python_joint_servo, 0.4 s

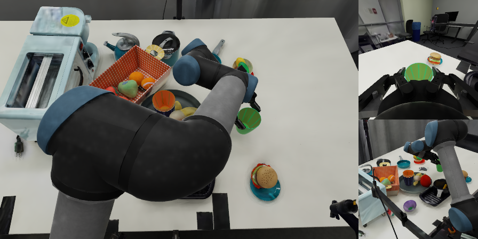R joints -205 -43 76 -92 -148 126, 563 -346 110, -61 -66 -45, -73 68 0, 76. Camera 197 -115 811, 46 0 -89, 0 -100 0
arm.servo_j([-3.577, -0.746, 1.330, -1.602, -2.591, 2.195])
arm.gripper.move(0.076)

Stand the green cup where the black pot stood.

arm.servo_j([-3.571, -0.699, 1.325, -1.616, -2.613, 2.216])
arm.gripper.move(0.036)
